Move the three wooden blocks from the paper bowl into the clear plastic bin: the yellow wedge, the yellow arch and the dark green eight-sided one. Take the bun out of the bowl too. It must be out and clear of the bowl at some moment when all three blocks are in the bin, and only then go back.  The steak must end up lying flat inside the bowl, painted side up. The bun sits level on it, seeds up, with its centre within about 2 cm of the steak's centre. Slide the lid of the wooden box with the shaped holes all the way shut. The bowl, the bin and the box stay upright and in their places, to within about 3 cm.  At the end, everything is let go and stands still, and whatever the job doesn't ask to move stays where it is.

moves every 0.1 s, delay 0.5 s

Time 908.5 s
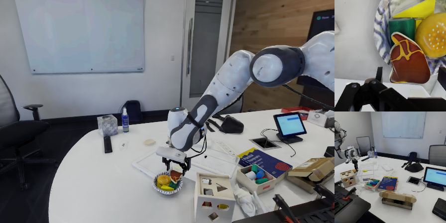C520 R515658445502600503411501545081e578514384

R496500498
R497499497
R497499497
R498499498
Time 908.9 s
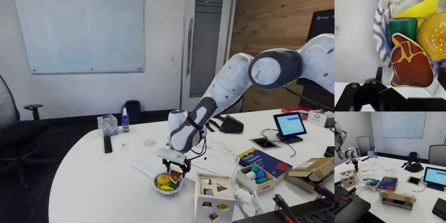C520 R516660445502600502411501546081e578516385

hold
hold
hold
hold
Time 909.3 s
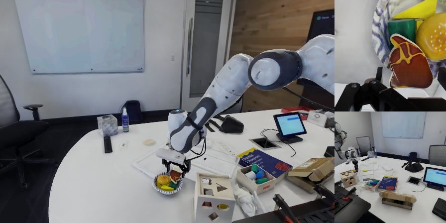C520 R515660444501600501411501546081e579516385

hold
hold
R501500500500500499460
R501500500500500499460
